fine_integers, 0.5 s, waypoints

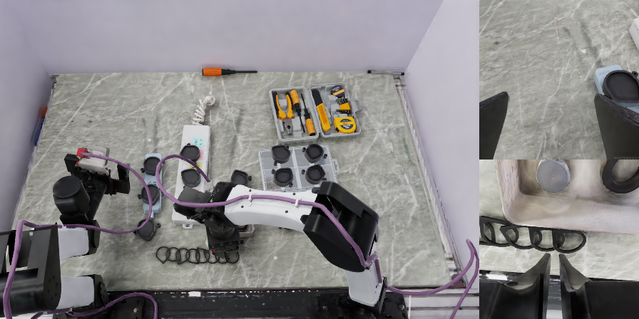R 134 15 36, 10 0 -100, 16 -99 1, 10. L 345 311 106, 98 -13 -17, -15 -98 -10, 88. Camera -160 -4 976, 51 -2 -86, -1 -100 1
13432,1514,3583,31250,2465,1520,984,34490,31058,10640,23732,-2850,20108,8840

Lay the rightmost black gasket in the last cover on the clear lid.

13590,1596,3643,31214,2585,1793,928,34490,31050,10646,23714,-2862,20120,8840
